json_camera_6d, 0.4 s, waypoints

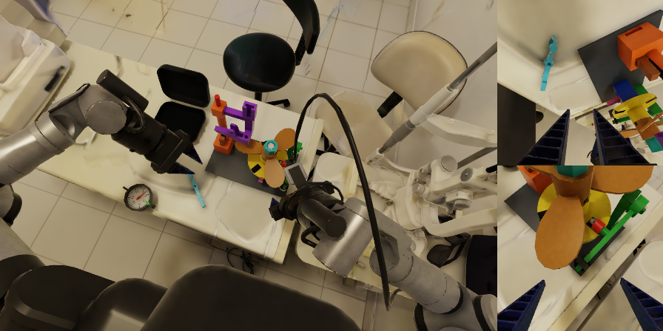R 116 73 698, -22 -21 95, 90 -41 12, 103. L -150 3 707, 49 40 78, 61 -79 2, 34. Camera 786, 0 -33 -94
{"right": {"position": [0.116, 0.073, 0.698], "rotation": [-0.362, -0.890, -0.278, 0.905, -0.407, 0.123], "gripper": 0.103}, "left": {"position": [-0.150, 0.003, 0.707], "rotation": [-0.622, -0.465, 0.630, 0.612, -0.791, 0.020], "gripper": 0.034}}

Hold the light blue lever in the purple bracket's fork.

{"right": {"position": [0.116, 0.073, 0.698], "rotation": [-0.363, -0.889, -0.279, 0.905, -0.408, 0.123], "gripper": 0.103}, "left": {"position": [-0.156, 0.055, 0.736], "rotation": [-0.511, -0.764, 0.394, 0.850, -0.516, 0.102], "gripper": 0.034}}
